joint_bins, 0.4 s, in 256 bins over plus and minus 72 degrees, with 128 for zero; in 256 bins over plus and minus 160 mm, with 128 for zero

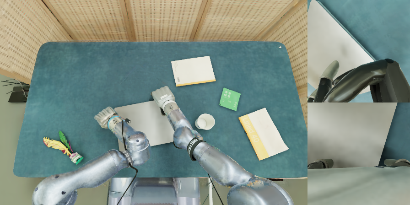R joints 90 -106 -1 -40 21 16 -62, 506 -3 23, -29 19 -94, 87 45 -18, 90, tips -14 74 132, -27 154 143, -33 74 91, -46 78 77, -59 77 63. L joints -77 -114 -48 -52 -29 89 70, 420 186 33, -6 -40 -91, 55 75 -37, 78, tips 8 89 122, 17 156 133, 34 86 85, 42 90 62, 55 91 47. Camera 344 14 721, 25 1 -97, 2 -100 -1

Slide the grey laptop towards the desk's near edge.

126 127 130 127 124 130 129 248 128 128 128 128 128 128 128 128 128 128 128 128 128 128 128 128 128 128 128 128 128 128 217 128 128 128 128 128 128 128 128 128 128 128 128 128 128 128
